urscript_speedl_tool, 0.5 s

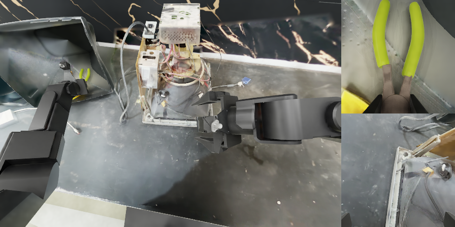R 70 312 156, -65 69 32, -7 -47 88, 81. L -424 513 450, -13 66 74, 98 0 18, 24. Base. Camera 540, 0 87 50, 100 0 0

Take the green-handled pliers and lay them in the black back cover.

speedl(in_tool([-0.003, -0.003, 0.000, 0.00, -0.01, 0.01]), a=5) # right
rq_move(47) # right
speedl(in_tool([0.003, -0.001, 0.001, 0.00, 0.01, 0.00]), a=5) # left
rq_move(255) # left
set_base([0.000, 0.000, 0.000])
